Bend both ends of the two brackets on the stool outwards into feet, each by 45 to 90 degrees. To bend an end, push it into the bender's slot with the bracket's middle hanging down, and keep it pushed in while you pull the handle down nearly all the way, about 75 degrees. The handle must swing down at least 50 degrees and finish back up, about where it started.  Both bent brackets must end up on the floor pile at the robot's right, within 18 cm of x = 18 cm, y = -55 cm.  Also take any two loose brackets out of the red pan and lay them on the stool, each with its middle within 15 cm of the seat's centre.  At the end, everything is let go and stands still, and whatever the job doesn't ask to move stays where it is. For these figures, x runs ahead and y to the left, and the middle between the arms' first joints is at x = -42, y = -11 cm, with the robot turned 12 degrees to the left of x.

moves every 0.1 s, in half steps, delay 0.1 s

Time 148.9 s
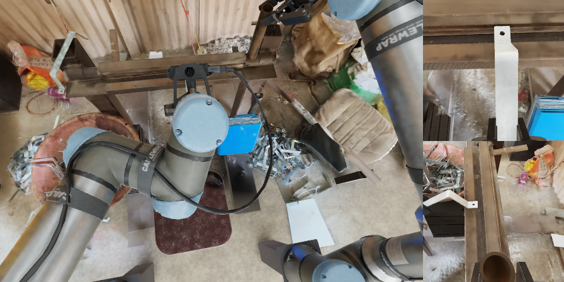C570 R533589361434575506493486599031 L493630326492581558599499515018

L504466480496536526490
L502484491492572551490
L501498501490600571490
L501502499490600571490
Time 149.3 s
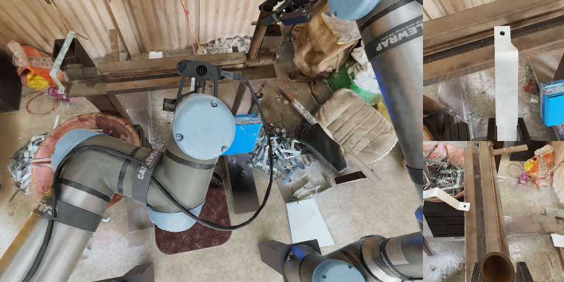C570 R533589361434575506493486599031 L493624322492581558597519486018

L501502501490600571490
L500502500489598570490
L500500500489598570490
L500502500489598570490
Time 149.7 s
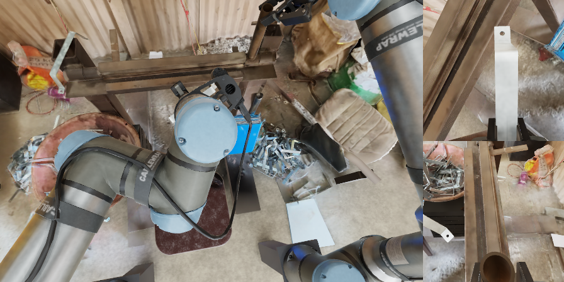C570 R533589361434575506493486599031 L493624322492581557553552433018

L500502500490600571490
L503502500490600571490
L501502499490600571490
L501502499490598569490
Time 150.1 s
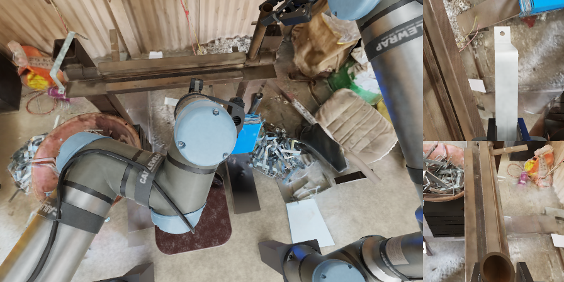C570 R533589361434575506493486599031 L493624322491581557477554419018

L500502500490598569490
L500500500490598569490
L500500500490600571490
L500500500489598570490
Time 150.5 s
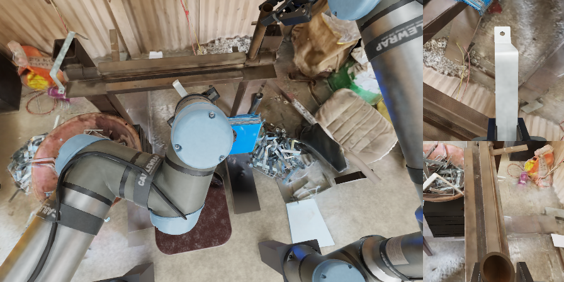C570 R533589361434575506493486599031 L493625322492581558415525453018

L500500500493562544490
L500500500497526519490
hold
hold
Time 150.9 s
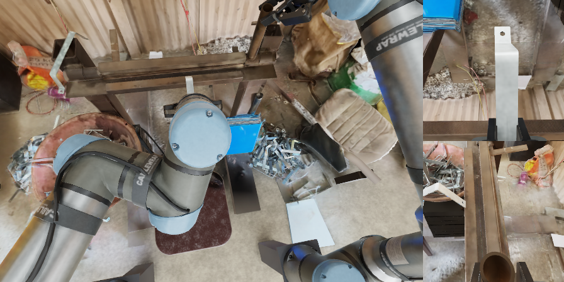C570 R533589361434575506493486599031 L493624322491581557401500485018

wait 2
L499508501507500501490
L499516501514500502490
L500520503521500503490
L500518503521500503490
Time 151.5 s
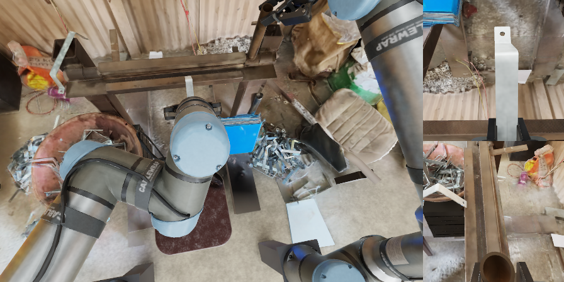C570 R533589361434575506493486599031 L493626323491578562401500485018

L500518503521500503490
L500520503519500503490
L500524503519500503490
L500524503519500503490
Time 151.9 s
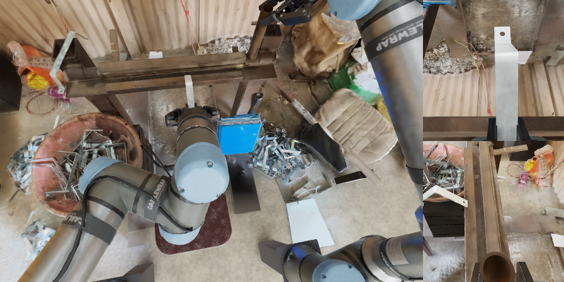C570 R533589361434575506493486599031 L493629323489569572401500485018

L501524501519500503490
L501522501520500504490
L500522503520500504490
L500522503520500504490
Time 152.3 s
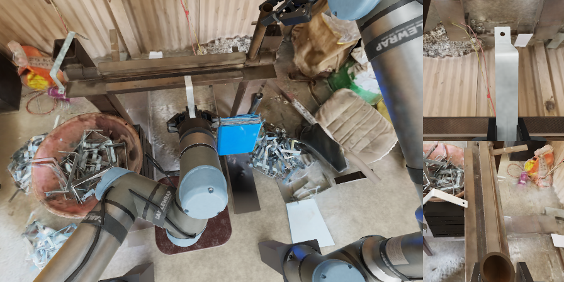C570 R533589361434575506493486599031 L493633324488558580401500485018

L499522507519500503490
L499522510517500502490
L499520513516500503490
L501516511513500503490
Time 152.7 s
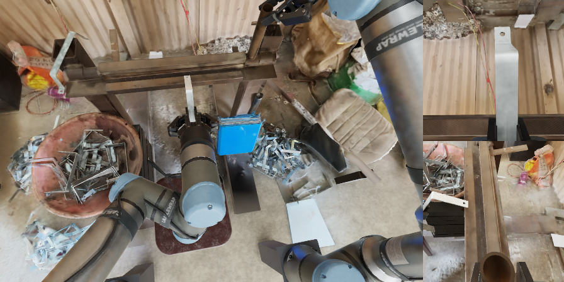C570 R533589361434575506493486599031 L492636325487548587401500485018

L501516511513500503490
L501518511514500502490
L501522511517500502490
L499518510514500502490
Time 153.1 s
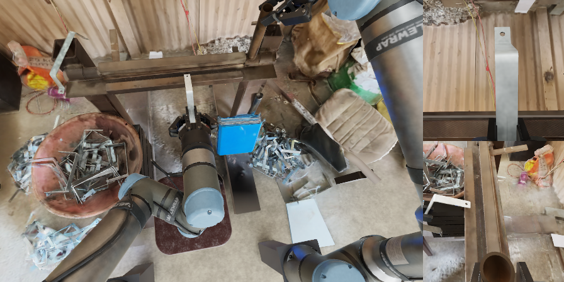C570 R533589361434575506493486599031 L492639327486539591401500485018

L499518510513500503490
L499518510513500503490
L499522513516500503490
L499518510514500502490
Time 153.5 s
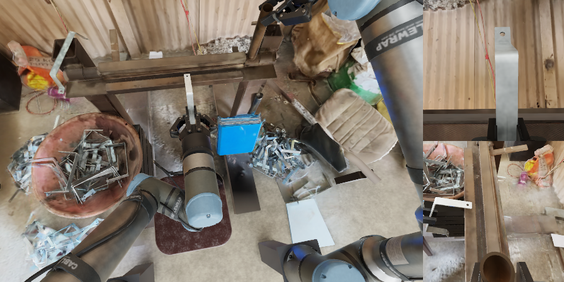C570 R533589361434575506493486599031 L492642329485530594401500484018

L499518510514500502490
L498516511514500502490
L498520514516500503490
L499514513513500503490
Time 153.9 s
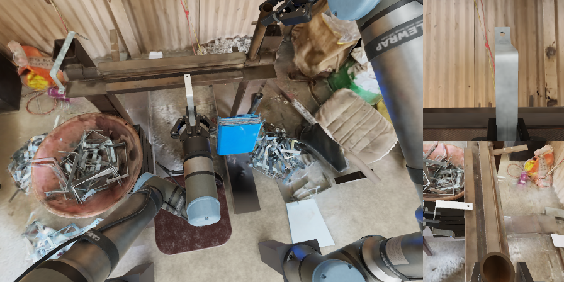C570 R533589361434575506493486599031 L492645331485520597401501485018

L499514513510500504490
L500512516507500501490
L497516519507500501490
L497514519507500501490
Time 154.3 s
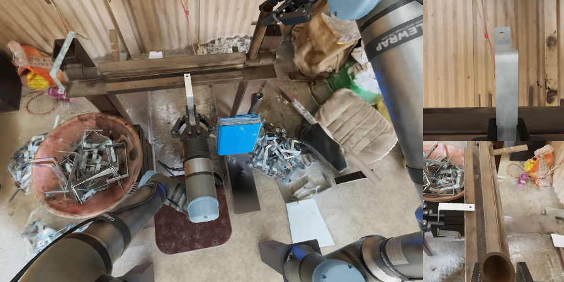C570 R533589361434575506493486599031 L491647333485514598401500485018

L497516519507500501490
L500514518507500501490
L498510520
L497506521
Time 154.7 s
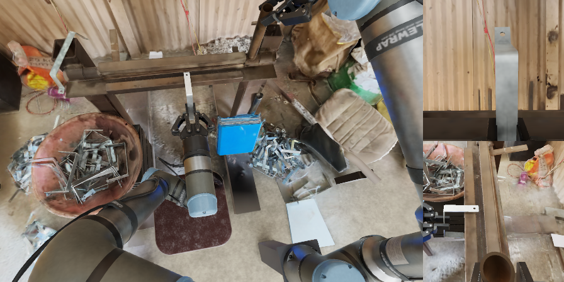C570 R533589361434575506493486599031 L491649336485509598401500485018

L498502514
L500504516
L500504516
L500504516
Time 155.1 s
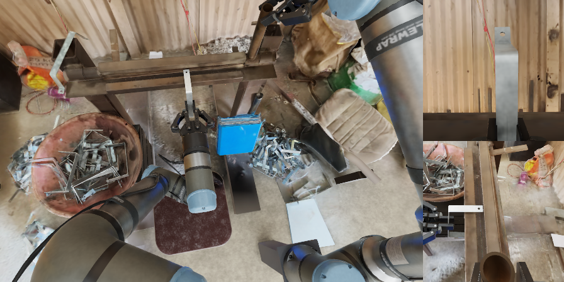C570 R533589361434575506493486599031 L490649339485508598401500485018

L499504513
L498502514503500500490
L498502517504500501490
L498502514506500502490
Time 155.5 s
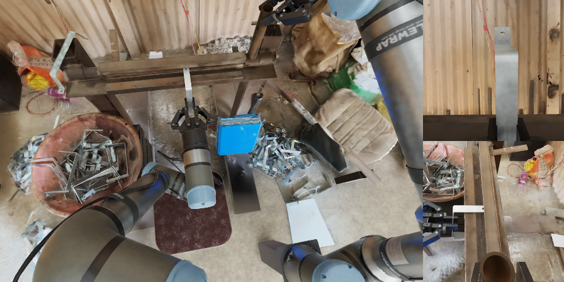C570 R533589361434575506493486599031 L490649342485508599401501485018

L499502510
L499502507504500501490
L500502508506502500490
L499504510507502501490
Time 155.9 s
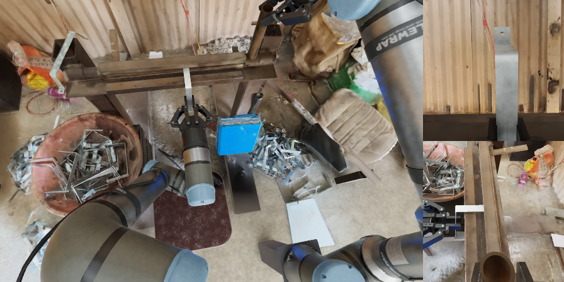C570 R533589361434575506493486599031 L490649343485504599401500485018

L499502510
L499502510504500501490
L500502508504500501490
L499502507506500500490
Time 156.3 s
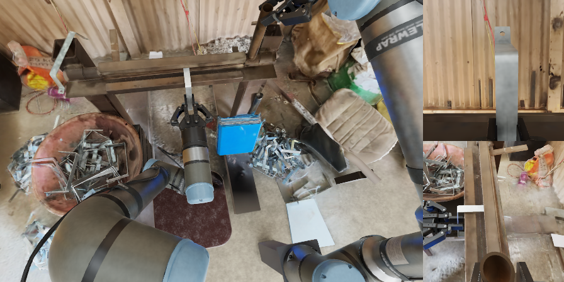C570 R533589361434575506493486599031 L490649345485501599401500485018

L500500506504500501490
L499498507504500501490
L500498506
L499498507503500500490
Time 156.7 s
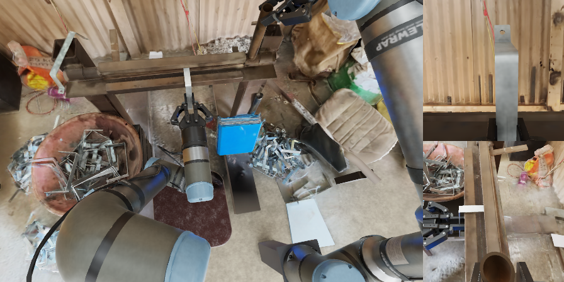C570 R533589361434575506493486599031 L489649346485498599401500485018

L499498507503500500490
L499496507
L500500500
L500500500
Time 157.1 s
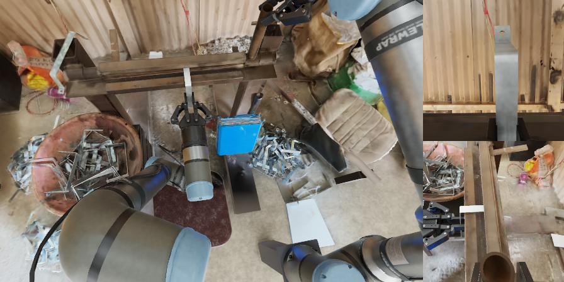C570 R533589361434575506493486599031 L489650346485497599401500485018

hold
hold
hold
R504502493506500500500 L500502506503500503490
R503504484510500501500 L500504508507500504490
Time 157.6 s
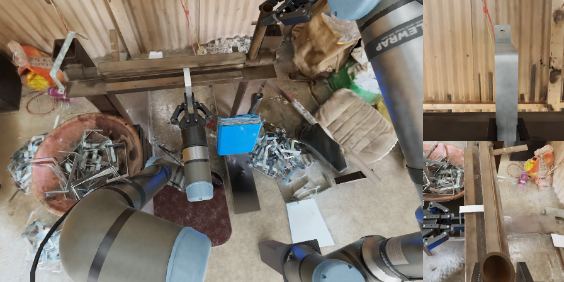C570 R533589361434575506494486599031 L489649346485497599401500485018

R505506473517500502500 L499504510509500502490
R502506470519500503500 L500504508508500500490
R505508467521500503500 L499502507507500501490
R504508469521500503500 L499502507507500501490
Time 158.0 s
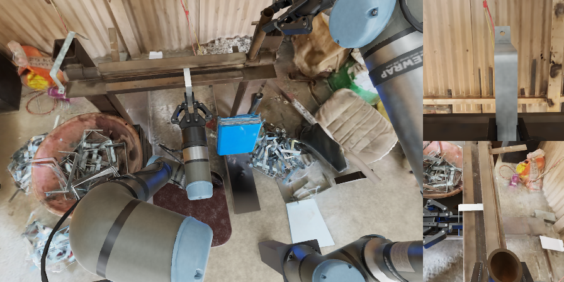C570 R534590357433573514494476597031 L489650348485492599401500485018

R501504477513498501500 L499500504
R501506477511498502500
R503508476514498502500
R505514467520500504500
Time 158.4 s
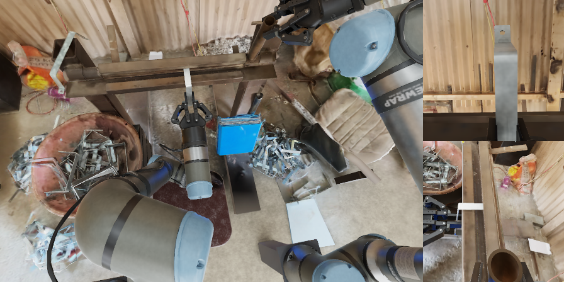C570 R535591353432570521494466594031 L489651348485490598401499485018

R504514469521500503500 L499500501
R501510477511500502500
R500510479513500501500
R501512477514500502500 L499500501499500499490
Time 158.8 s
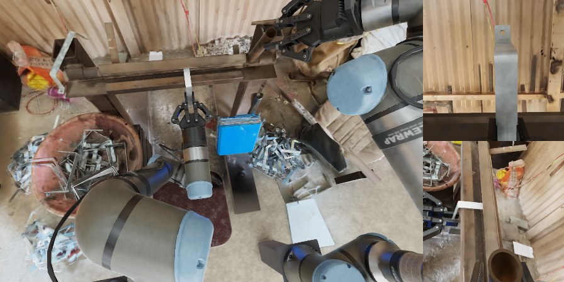C570 R536593349431566529495455589031 L489651348485490598401499485018

R504518469521500503500
R504518469519498503500
R501512477511498502500
R502512480511498502500 L500500500497500500490
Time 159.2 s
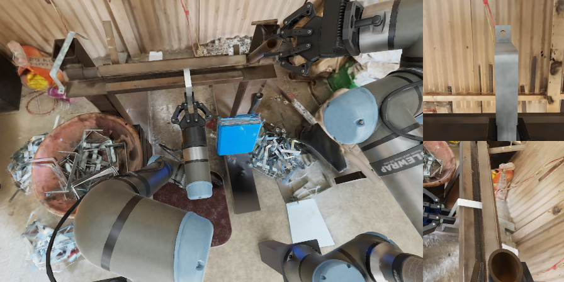C570 R536596345430561537496445583031 L489651348485490598401500485018

R500514479513500503500
R501518474517500502500
R500518476514500502500
R500516479513498501500
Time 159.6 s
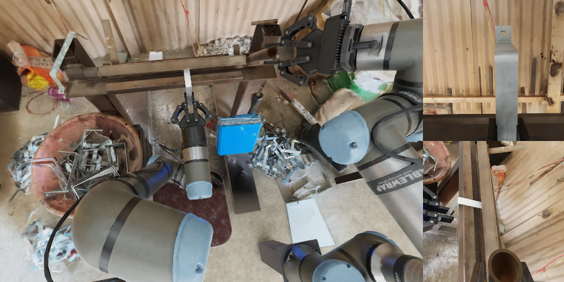C570 R537598342429556542497438578031 L489651348486491599401500485018

R499512483509498502500
R499512486507498501500 L500500500497500500514
R499512486509500502500 L501500499496500499511
R499514483509500502500 L501500499496500499511
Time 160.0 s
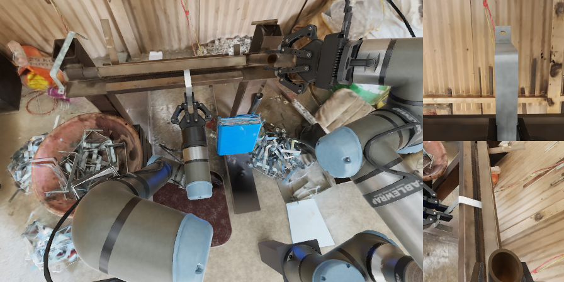C570 R537600340428552546498432574031 L489651348485492599401500485022

R499514486507498501500
R499512486507498501500 L501500499497500500500
R498512487507498501500
R498512487
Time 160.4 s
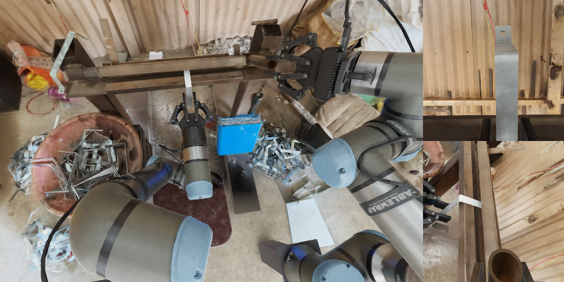C570 R538601338428549549498428569031 L489651347485494599401500485029

R498510490504498501500 L500500497497500500500
R499510489
R499510489506498500500
R498510490 L500500500497500500500
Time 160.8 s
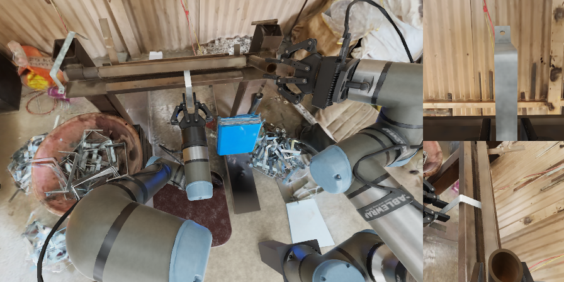C570 R538603337427547550499426567031 L489651347485495599401499485029

R498508493
R498508493501500501500
R500508492 L500500497496500499500
R500508492503500500500 L501500496491500498500
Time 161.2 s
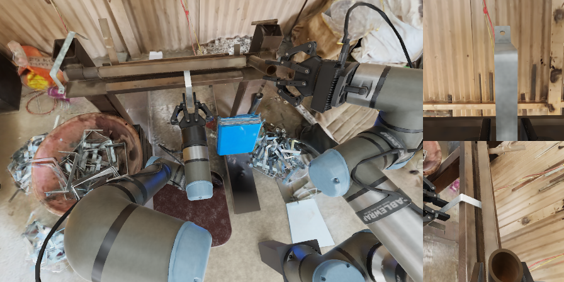C570 R538603336427545552499424565031 L489651347485496599401499485029

R498508493 L501498496489500498500
R498508493 L501498496489500498500
R497508492501498501500 L500500494489500498500
R498508493 L501500493489500498500
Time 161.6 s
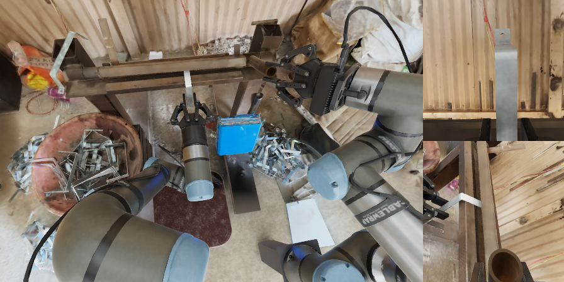C570 R538604336427544553499423564031 L490651346485503599401500485029

R498508493 L501500493489500498500
R498508493501498499500 L502498494490500499500
R498508493 L501498496493500499500
R498508493
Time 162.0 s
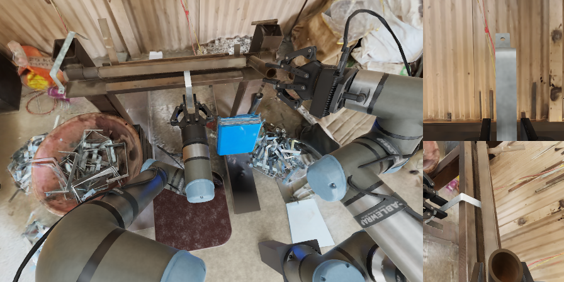C570 R538604335427543553499422563031 L490651345485509598401500485029

R497506495
R497506495
R497504495
R498504496
R498504496
R498504496
R498504496
R498510493503498503500
R497516489507498501500
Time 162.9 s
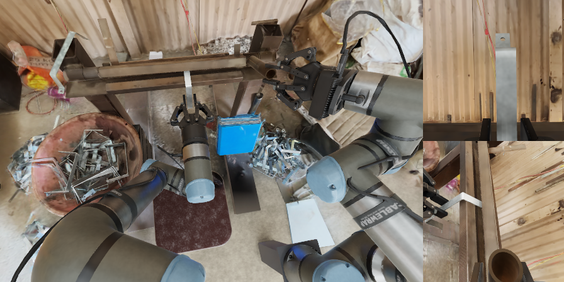C570 R538605335427543553499422562031 L490650345485511598401500485029

R498518487509498502500
R497518489506500500500
R497518492504500501500
R495518493506500500500
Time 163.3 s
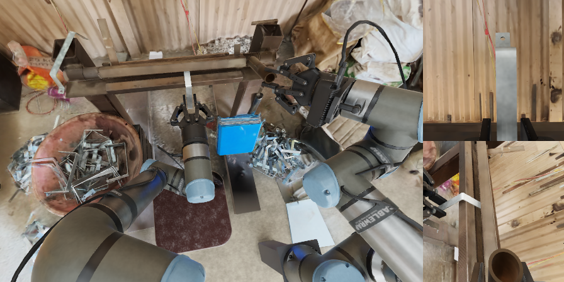C570 R538606334427539556500418558031 L490650345485511598401500485029

R497520492506498500500
R497520492506498500500
R497522489504498501500
R498522490504498501500
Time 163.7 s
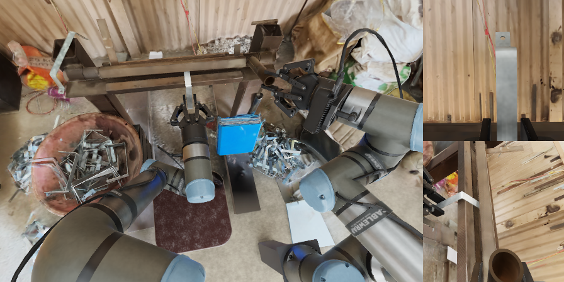C570 R538607333426535558501415553032 L490650345485511598401500485029

R498522490504498498500
R498522490504498498500
R498522490504500498500
R498522490504500501500
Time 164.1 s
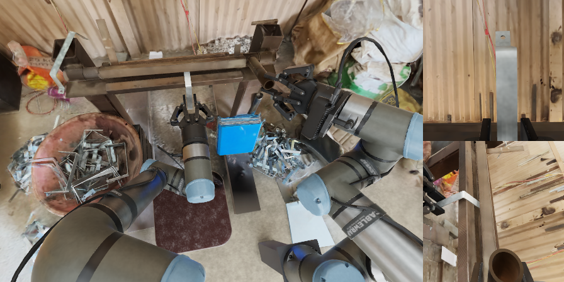C570 R538609332426532559501413549032 L490650345485511598401500485029

R497522492506498500500
R498522490506498500500
R498522490506498500500
R498522490
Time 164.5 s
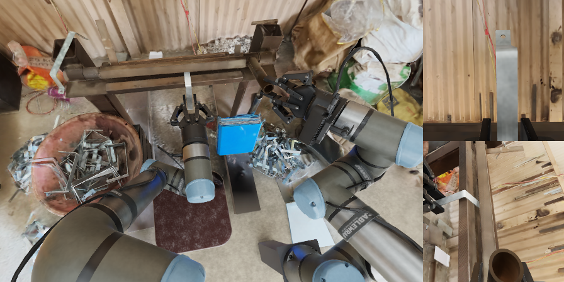C570 R538611331426529561502411545032 L490650345485511598401500485029

R497520495506498500500
R497520495
R497522495506498500500
R497524492503500500500
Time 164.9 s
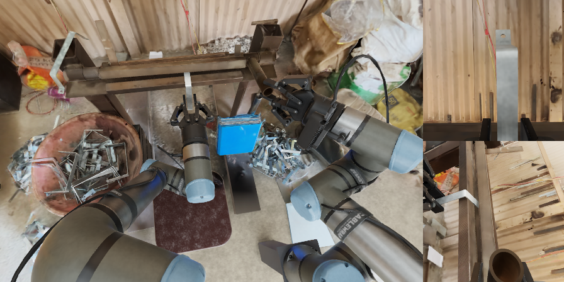C570 R538613330426525562503409541032 L490650345485511598401500485029

R497524492506500500500
R500524492504500498500
R498524493506498500500
R498524493506498500500
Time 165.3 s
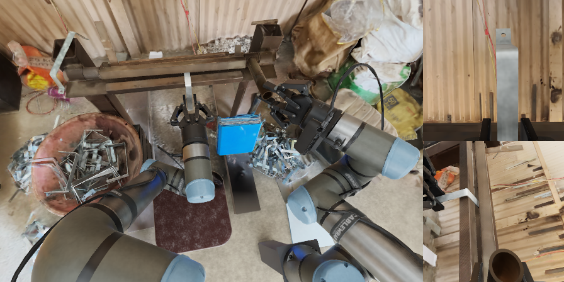C570 R539615329426522563504407537032 L490650345485511598401500485029

R497522495
R498524493504498498500
R497524495504498498500
R498524493506498500500
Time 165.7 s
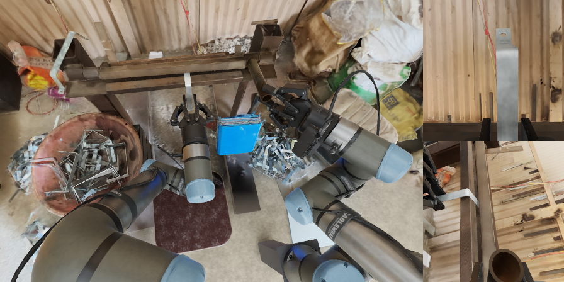C570 R539616329425518564504405532032 L490650345485511598401500485029

R497524495503500500500
R498524493503500500500
R498524496504500498500
R500524494506498500500
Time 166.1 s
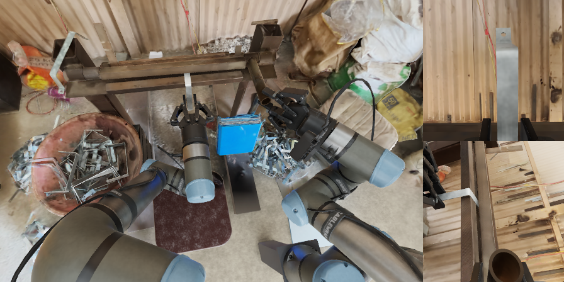C570 R539618328425515565505404528032 L490650345485511598401500485029

R498524496506498500500
R498526496504498498500
R498524496504500498500
R498524496504500498500
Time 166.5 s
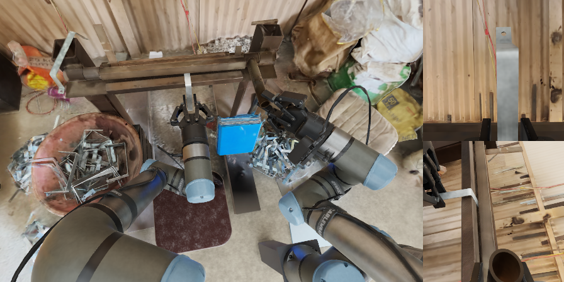C570 R539620327425511565506403523032 L490650345485511598401500485029

R498524496504500498500
R498524496504498498500
R498524496504500498500
R498524496503500500500
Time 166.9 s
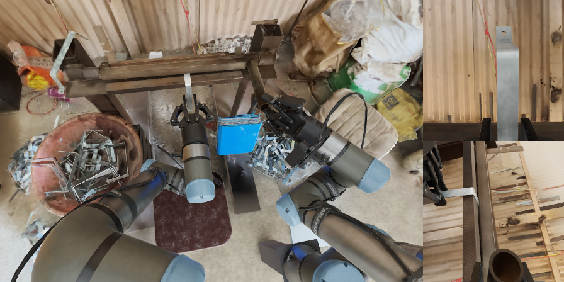C570 R539622327425507566506402518032 L490650345485511598401500485029

R500524497504500498500
R500524497506498500500
R500526497
R500524497503500500500
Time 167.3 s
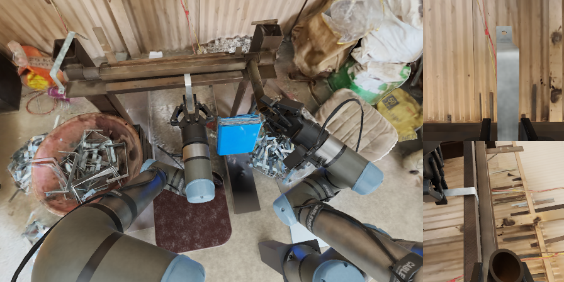C570 R539624327425504566507401514032 L490650345485511598401500485029

R500524497504500498500
R499524499506500500500
R497524500506500500500
R497524500504500498500
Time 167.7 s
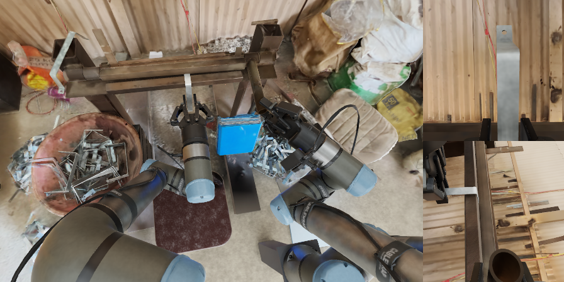C570 R539626326425500566508401509032 L490650345485511598401500485029

R497524500504500498500
R499526499504500498500
R499522499
R500518500
